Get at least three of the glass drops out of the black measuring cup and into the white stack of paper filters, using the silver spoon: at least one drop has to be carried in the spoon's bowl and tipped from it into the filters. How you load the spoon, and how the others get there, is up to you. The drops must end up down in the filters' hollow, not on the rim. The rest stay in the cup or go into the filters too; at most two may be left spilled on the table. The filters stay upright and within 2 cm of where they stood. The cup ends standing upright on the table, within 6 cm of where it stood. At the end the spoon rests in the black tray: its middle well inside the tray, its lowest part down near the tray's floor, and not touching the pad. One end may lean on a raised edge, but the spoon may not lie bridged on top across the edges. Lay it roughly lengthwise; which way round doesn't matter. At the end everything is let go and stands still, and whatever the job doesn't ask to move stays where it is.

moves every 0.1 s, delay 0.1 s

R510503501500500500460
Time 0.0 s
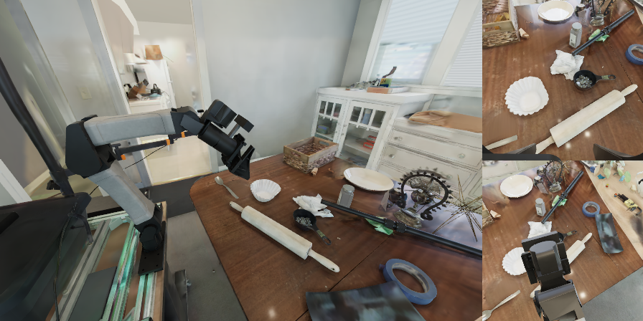C528 R501577378571567522532497405075

R520505501501501500460
R537516500500502502465
R551530498499504506486
R560545493498506511505
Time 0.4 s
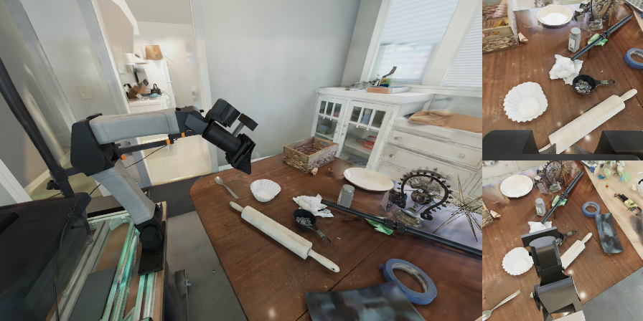C528 R509578378572567520530497405022

R561553491497506515500
R561552491497507515500
R560551491497507515500
R553547492498506514500
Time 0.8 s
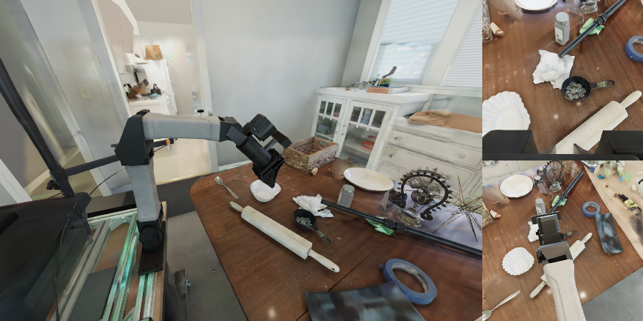C528 R531592376564575514524497403022

R545546491498506514500
R532539492498505512500
R524533493499504510500
R508527495499503509500
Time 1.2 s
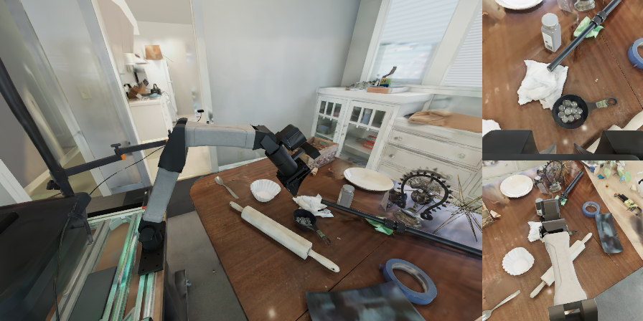C528 R548600376562578511521497402022

R499523494499502508500
R492522494499502509500
R491522494499502509500
R492522494499502509500
